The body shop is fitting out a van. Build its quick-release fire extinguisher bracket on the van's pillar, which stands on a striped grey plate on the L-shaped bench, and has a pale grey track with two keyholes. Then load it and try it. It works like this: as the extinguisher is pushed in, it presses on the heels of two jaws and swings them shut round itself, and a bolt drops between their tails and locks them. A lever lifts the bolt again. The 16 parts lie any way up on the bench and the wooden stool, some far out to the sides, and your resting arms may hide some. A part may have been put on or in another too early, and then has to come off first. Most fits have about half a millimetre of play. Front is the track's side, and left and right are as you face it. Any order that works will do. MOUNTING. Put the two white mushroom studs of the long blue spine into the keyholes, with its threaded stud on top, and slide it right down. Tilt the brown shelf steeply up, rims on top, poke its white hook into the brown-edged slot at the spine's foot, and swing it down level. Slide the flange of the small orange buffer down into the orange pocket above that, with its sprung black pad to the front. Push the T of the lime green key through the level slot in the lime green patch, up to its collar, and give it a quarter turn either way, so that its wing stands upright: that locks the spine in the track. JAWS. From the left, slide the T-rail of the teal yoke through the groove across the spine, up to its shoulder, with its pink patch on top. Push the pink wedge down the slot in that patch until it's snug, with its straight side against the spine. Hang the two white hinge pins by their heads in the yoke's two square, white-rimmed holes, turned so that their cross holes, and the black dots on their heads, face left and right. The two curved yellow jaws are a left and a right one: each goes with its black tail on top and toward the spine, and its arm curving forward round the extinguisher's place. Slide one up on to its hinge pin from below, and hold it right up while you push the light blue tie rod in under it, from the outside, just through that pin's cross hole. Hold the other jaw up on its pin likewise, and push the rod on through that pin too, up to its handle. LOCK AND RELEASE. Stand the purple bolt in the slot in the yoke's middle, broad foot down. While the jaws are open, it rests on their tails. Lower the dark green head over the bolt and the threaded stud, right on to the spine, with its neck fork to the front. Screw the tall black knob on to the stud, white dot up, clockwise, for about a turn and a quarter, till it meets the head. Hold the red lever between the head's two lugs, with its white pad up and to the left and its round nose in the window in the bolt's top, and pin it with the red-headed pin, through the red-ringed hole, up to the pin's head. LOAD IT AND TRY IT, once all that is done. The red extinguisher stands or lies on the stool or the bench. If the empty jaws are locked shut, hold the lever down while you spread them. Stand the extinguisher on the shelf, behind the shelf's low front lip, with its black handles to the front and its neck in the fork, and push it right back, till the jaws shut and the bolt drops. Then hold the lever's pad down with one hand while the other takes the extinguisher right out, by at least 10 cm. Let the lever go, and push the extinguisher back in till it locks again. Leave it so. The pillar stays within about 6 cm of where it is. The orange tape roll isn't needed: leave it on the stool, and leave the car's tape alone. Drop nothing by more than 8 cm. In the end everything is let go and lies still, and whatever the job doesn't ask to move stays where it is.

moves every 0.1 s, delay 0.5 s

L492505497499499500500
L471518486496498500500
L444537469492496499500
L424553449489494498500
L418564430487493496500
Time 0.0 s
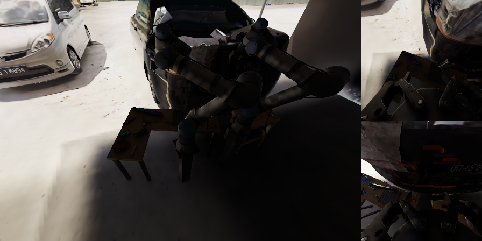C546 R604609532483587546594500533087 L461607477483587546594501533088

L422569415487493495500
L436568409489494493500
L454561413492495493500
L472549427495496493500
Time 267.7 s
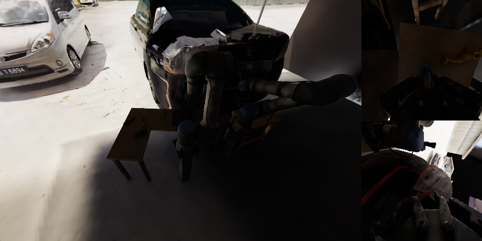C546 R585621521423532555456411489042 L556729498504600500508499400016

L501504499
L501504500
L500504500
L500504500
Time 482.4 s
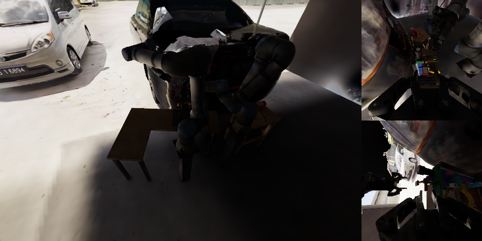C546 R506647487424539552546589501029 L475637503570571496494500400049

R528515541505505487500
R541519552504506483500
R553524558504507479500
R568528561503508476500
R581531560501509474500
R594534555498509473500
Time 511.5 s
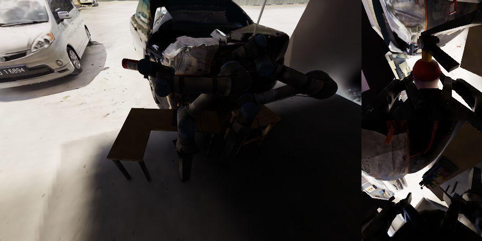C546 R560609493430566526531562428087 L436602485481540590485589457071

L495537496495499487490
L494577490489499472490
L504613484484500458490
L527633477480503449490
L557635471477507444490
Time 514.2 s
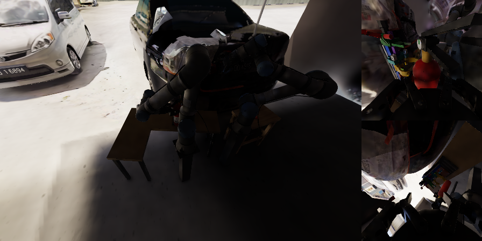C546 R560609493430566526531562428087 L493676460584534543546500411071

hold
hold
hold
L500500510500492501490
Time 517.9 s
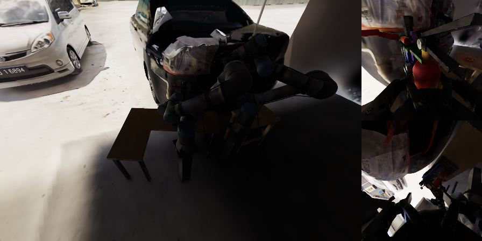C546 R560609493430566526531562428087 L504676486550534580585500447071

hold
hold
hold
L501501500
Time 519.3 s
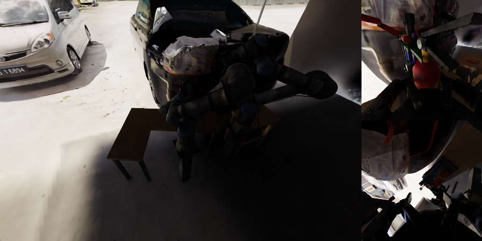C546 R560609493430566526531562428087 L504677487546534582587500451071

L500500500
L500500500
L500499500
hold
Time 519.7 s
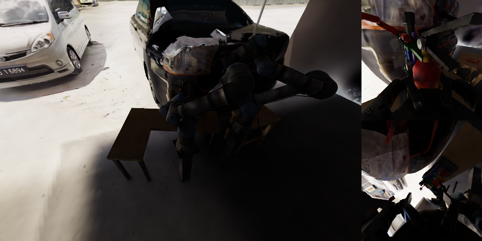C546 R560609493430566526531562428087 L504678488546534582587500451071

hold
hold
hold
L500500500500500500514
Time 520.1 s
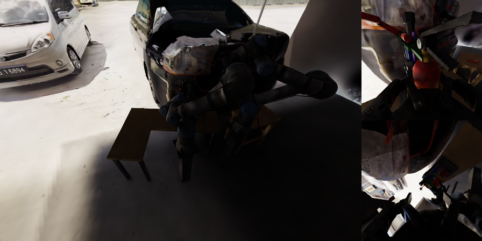C546 R560609493430566526531562428087 L504678488546534582587500451071

L500500500500500500512
L500500500500500500512
L500500499500500500509
hold
hold
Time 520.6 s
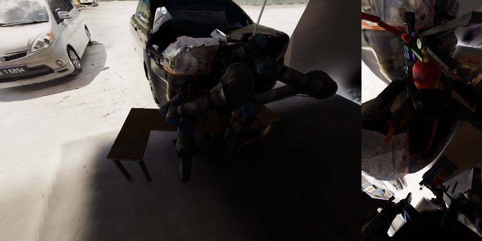C546 R560609493430566526531562428087 L504678488546534582587500451071

hold
hold
hold
hold
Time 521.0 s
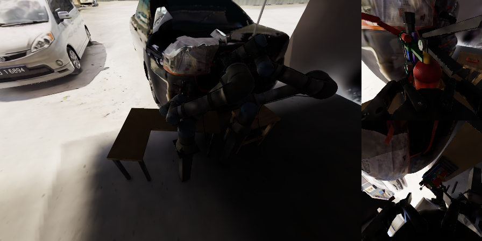C546 R560609493430566526531562428087 L504678488546534582587500451083

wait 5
R496500500498499498500
R483499500495498495500
R468500502490496491500
R457502504488495490500
R458504508487496491500
R469504507491497494500
R486502504495499497500
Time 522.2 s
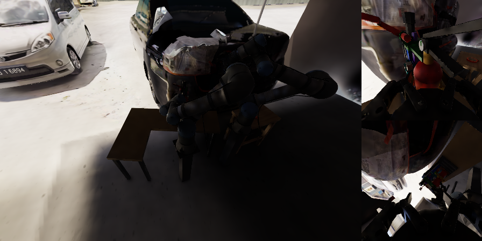C546 R559609493430568525533560427087 L504678487546534582587500451083

R497501501
hold
hold
hold
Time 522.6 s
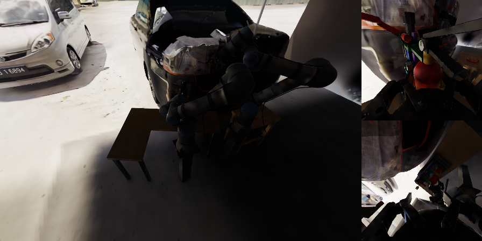C546 R545610494438577511543545422087 L504678487546534582587500451083

hold
R496500500499499500500
R484501500497498498500
R467505501495495496500
R451509502492493494500
R438516503490491494500
R429522505487491493500
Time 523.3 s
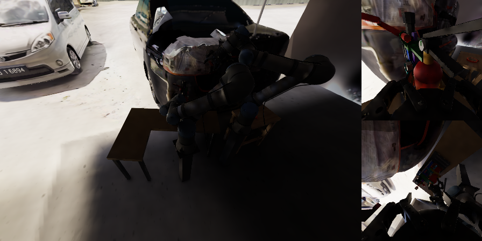C546 R542610495439579508544542421087 L504678487546534582587500451083

R423531506486490493500
R422537507485490493500
R426543507486491494500
R433544507487492494500
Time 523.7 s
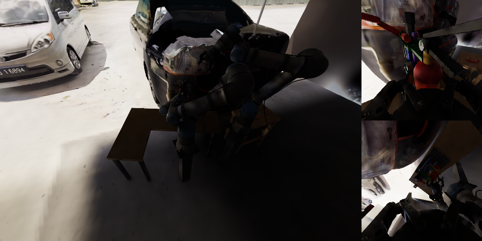C546 R530612495443582498551534421087 L504678487546534582587500451083

R444543507488494495500
R457536505490495497500
R474524503494498498500
R488511501
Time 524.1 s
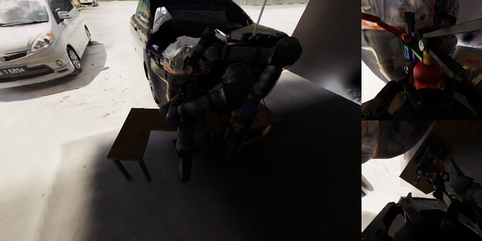C546 R502623497451584477563516424087 L504678487546534582587500451083

R497503501
hold
hold
hold
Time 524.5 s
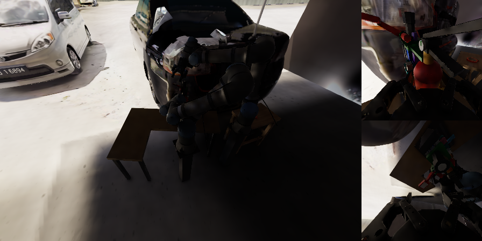C546 R483637500458582462569501428087 L504678487546534582587500451083

R500501500500500500460
R500500500500500500460 L500501499501500499500
R500500500500500500460 L501501498
R500500500500500500460 L501501497502500499500
R500500500500500500460 L501501498
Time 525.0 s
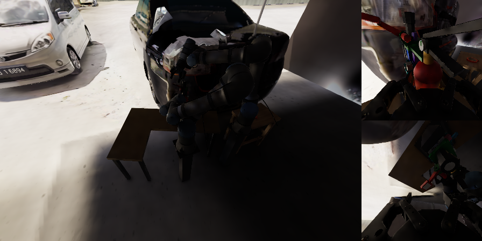C546 R481639500459582461569500428087 L504678487546534582587500451083

R500500500500500500460 L500500499501500500460
R500500500500500500469 L500500500500500500460
R500500500500500500483 L500500500500500500460
R500500500500500500495 L499500500500500500460
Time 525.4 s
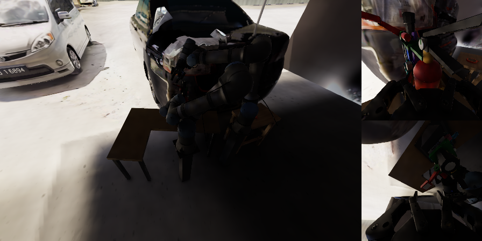C546 R481639500459582461569500428045 L504678487547533582587500451083

L499500500500500500460
L500500500500500500460
hold
hold
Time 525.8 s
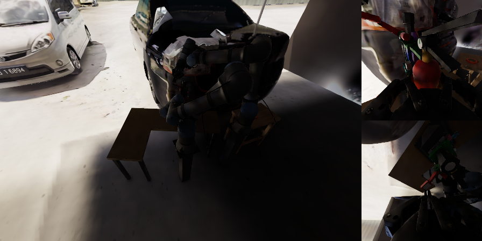C546 R481639500459582461569500428000 L504678487547532582587500451071

hold
hold
hold
hold
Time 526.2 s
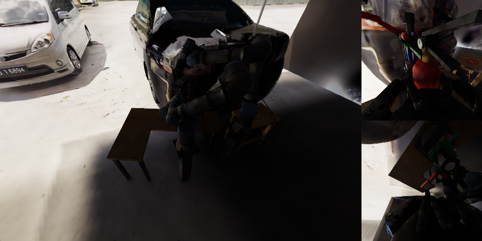C546 R481639500459582461569500428000 L504678487547532582587500451071

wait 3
R500501500
R500502500
R499503500
R499503500
R499503500
R500503500
R500503500
R499503499
R499503499
R499503499
R499503500
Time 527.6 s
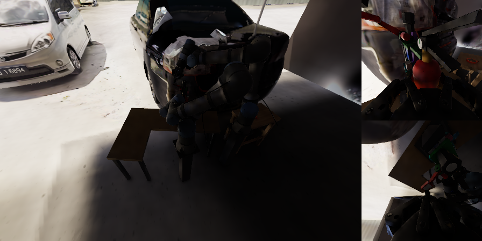C546 R481640500459582461569500428000 L504678487547532582587500451071

R499503500
R499503500500499500500
R499503500
R499503500
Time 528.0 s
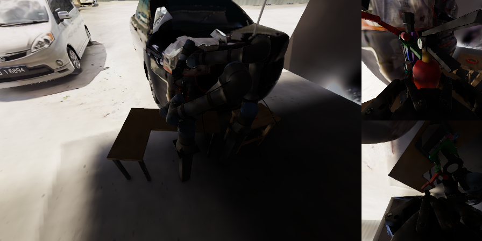C546 R480641500459582461569500428000 L504678487547532582587500451071

R499502500
R498502500
R498502499
R498503499
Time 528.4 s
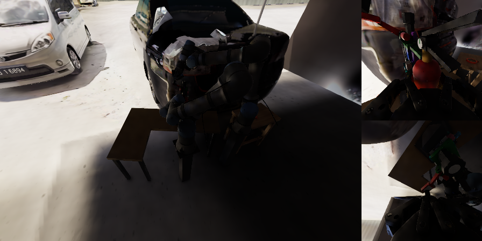C546 R480642500459582461570500428000 L504678487547532582587500451071

R499502499
R499503500
R499502500
R499503500
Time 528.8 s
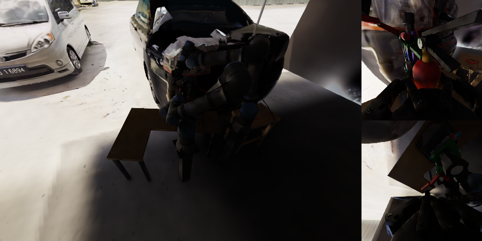C546 R480643500459582461570500428000 L504678487547532582587500451071

R499503499
R499503499
R499503499
R499503500
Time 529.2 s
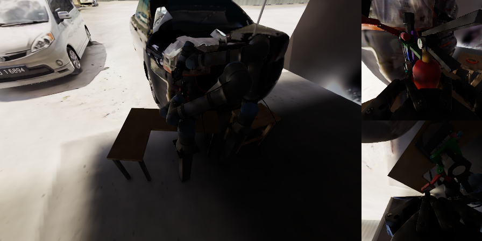C546 R479643500459582461570500428000 L504678487547532582587500451071

R499503500
R499503500
R499503499
R499503499
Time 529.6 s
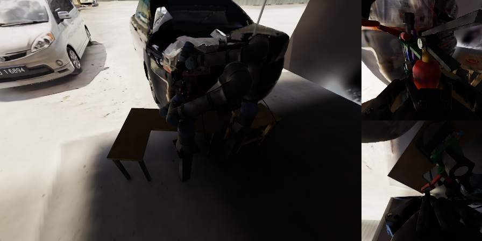C546 R479644500459582461570500428000 L504678487547532582587500451071

R499503499
R499503500
R499503500
R499503500
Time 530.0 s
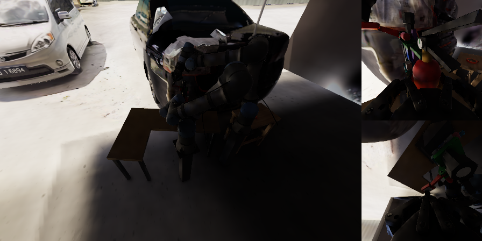C546 R479645500459582461570500428000 L504678487547532582587500451071

R499503500
R499503500
R499503499
R499503499
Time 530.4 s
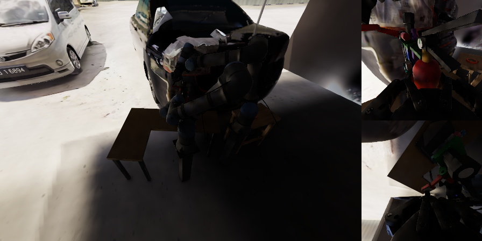C546 R478646500459582461570500428000 L504678487547532582587500451071

R499503499
R499503500
R500503500
R500502500
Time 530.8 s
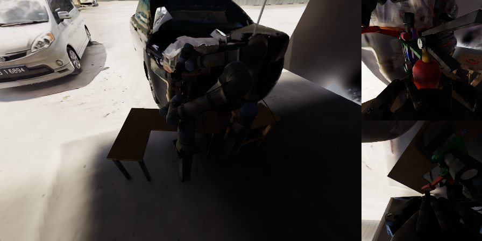C546 R478647500459582461570500428000 L504678487547532582587500451071

hold
hold
hold
L500497501499500500490
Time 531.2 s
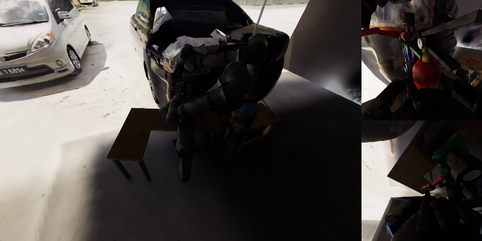C546 R478648500459582461570500428000 L504678487547532582587500451071

L500494503498499501490
L500494500498502501490
L499496497499505501490
L499498495500506500490
L499499496500505500490
L499499496500504500490
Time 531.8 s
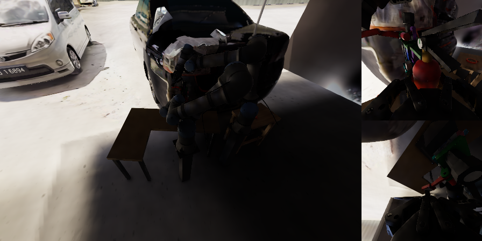C546 R478648500459582461570500428000 L505678487547533582587500451071

L499499495500505500490
L500499496500504500490
L499499497500504500490
L499499497500503500490
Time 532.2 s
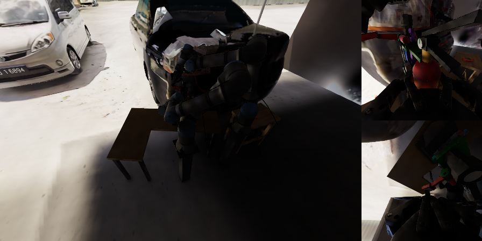C546 R478648500459582461570500428000 L505677486551534579584499446071

L499499497500504500490
L500500497500503500490
L499500498500503500490
L499500498500502500490
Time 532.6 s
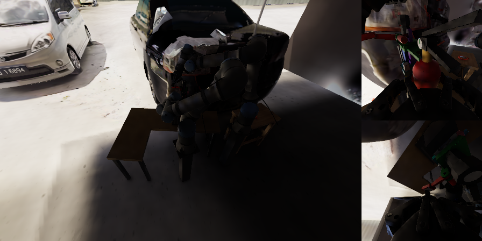C546 R478648500459582461570500428000 L505677484555534576581499441071

L499499498500503500490
L499499497500503500490
L499499497501503500490
L499499497501503500490
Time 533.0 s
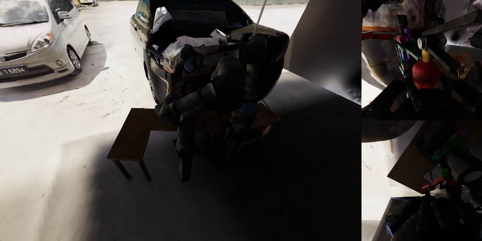C546 R478648500459582461570500428000 L505677483559534573578499438071

L499499498500503500490
L499499498500503500490
hold
hold
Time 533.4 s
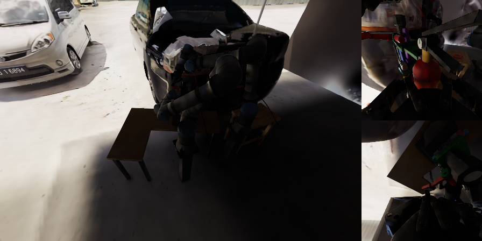C546 R478648500459582461570500428000 L505677482561534571576499435071

hold
hold
hold
hold
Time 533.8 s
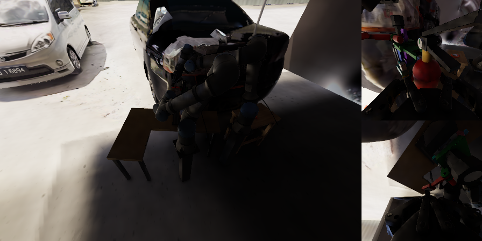C546 R478648500459582461570500428000 L505677481564534569573499432071

hold
hold
L501500491499508500490
L502500475499521500490
L501500468500527499490
L501500479501518499490
L501500493501506499490
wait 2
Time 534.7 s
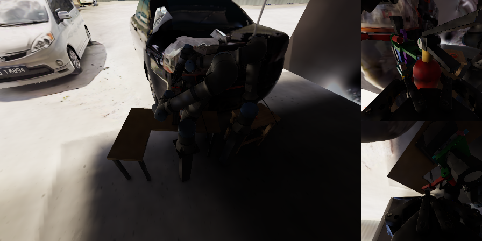C546 R478648500459582461570500428000 L505676479568534565569499428071

hold
hold
L492500491499502501490
L472500471499506501490
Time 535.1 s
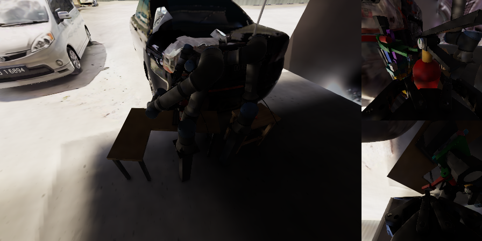C546 R478648500459582461570500428000 L505676473579533551554499416071

L454500451500509501490
L458500452501509499490
L478500473501505499490
L494499492
hold
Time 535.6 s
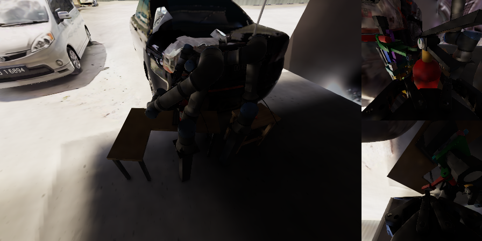C546 R478648500459582461570500428000 L504676470580534549553499415071

hold
hold
hold
R500493500
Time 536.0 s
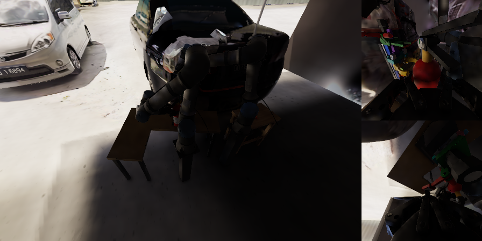C546 R478648500459582461570500428000 L492676457584533542545499411071

R501485500
R504466500
R507451499
R508441500
R509441500
R506462500
